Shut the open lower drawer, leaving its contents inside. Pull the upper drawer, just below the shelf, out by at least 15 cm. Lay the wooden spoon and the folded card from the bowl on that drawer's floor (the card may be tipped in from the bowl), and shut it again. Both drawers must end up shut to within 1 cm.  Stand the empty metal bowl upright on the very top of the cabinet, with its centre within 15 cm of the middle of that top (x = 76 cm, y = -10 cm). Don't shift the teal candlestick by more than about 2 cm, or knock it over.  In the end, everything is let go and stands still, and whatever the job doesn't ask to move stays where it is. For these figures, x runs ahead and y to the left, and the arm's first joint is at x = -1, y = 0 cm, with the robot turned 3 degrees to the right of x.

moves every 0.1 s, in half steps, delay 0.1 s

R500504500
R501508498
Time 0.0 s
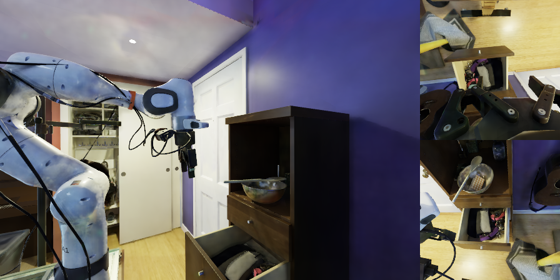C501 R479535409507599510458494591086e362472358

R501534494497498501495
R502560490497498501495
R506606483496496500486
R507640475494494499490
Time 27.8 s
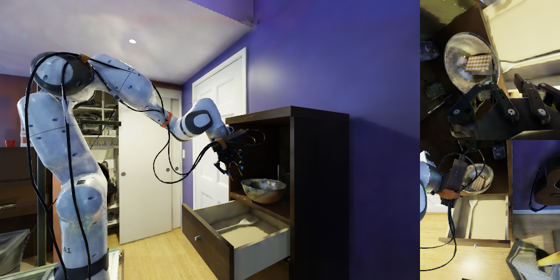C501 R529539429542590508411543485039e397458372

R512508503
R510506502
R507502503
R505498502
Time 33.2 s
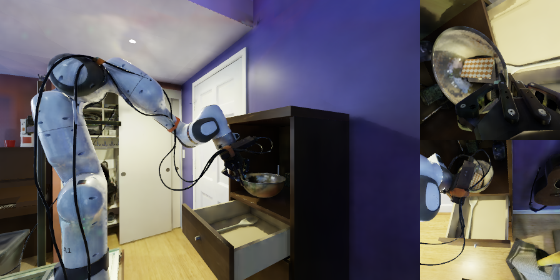C501 R535546429541591508411542483010e404457375

R490496498
hold
hold
R504502502
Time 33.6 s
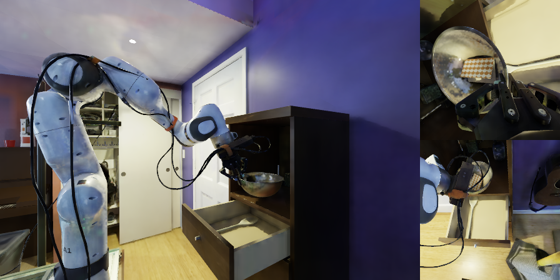C501 R533546428541591508411542482010e403457374

R504502502
R505502502
R505502502
R505502502
R505502502
R505502502
R505502502
R505502502
R505500502
R505498502
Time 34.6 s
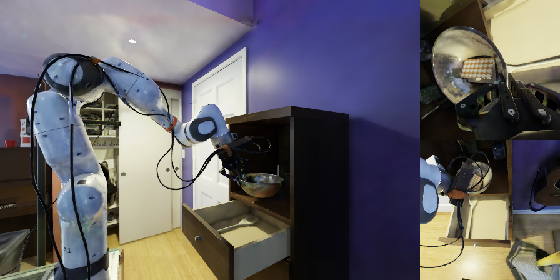C501 R532546428541591508411541482010e403457374

R505496502
R504496502
R504498502
hold
hold
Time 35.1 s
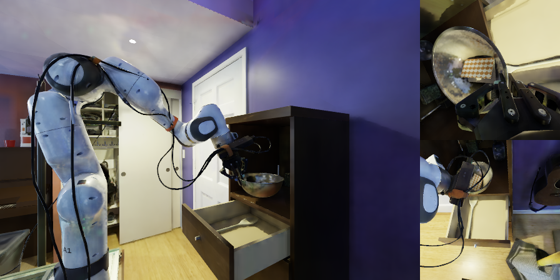C501 R533546428541591508411542483010e402457373

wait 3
R496500498
R493498497
R467496485504502502491
R442494474508504506491
R393490450513508510491
R351486431515510515491
R321482420522512523491
R305480417528514526491
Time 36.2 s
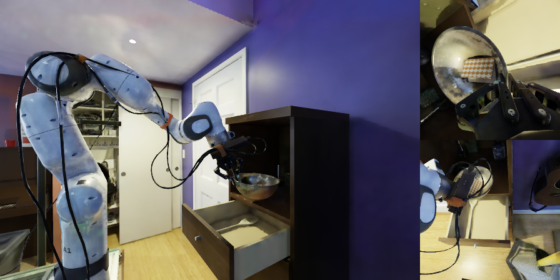C501 R524545424536593511408537490010e395459369

R341484444537520534491
R380490475545524542491
R425498501549528548491
R455504522548530554491
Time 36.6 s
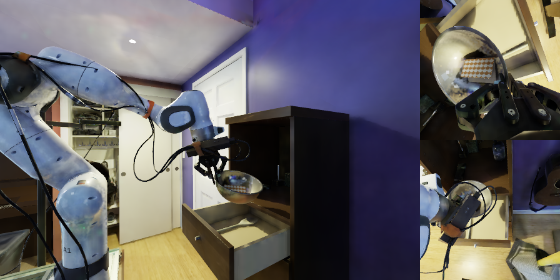C501 R504541415523594524403522507010e379464357

R473506532547532556491
R484500536545532560491
R488498536544532559491
R490496533545532562491
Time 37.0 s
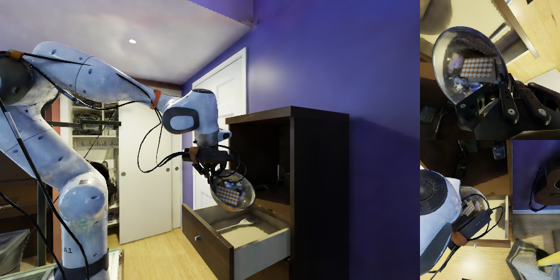C501 R500541418505588546403493525010e382464354

R501498522541530565491
R508500512540526568491
R527504494533520574491
R543508482529516577491
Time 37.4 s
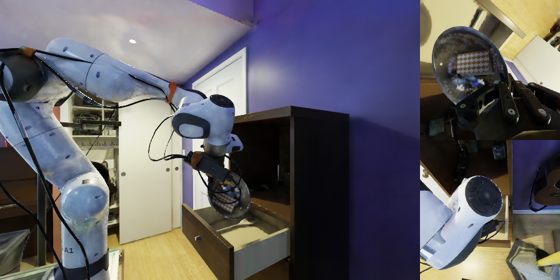C501 R500541420490575566415459534010e393461356

R557512475526512579491
R566518470521510580491
R571522468519506579491
R574526467518504576491
